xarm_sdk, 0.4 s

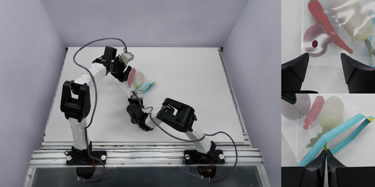R 351 46 45, 99 0 -12, 0 -100 3, 4. L 460 129 103, 44 -47 -77, -72 -69 1, 65. Camera -170 29 967, 50 -1 -86, -1 -100 0
right.set_servo_cartesian([350.9, 45.8, 45.2, 165.6, -83.2, 14.4])
right.set_gripper_position(36)
left.set_servo_cartesian([459.9, 129.4, 103.4, 179.2, -39.7, -45.5])
left.set_gripper_position(618)

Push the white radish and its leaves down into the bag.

right.set_servo_cartesian([347.8, 50.5, 46.9, 170.4, -83.3, 10.0])
right.set_gripper_position(0)
left.set_servo_cartesian([469.7, 123.3, 98.9, 179.8, -41.3, -46.6])
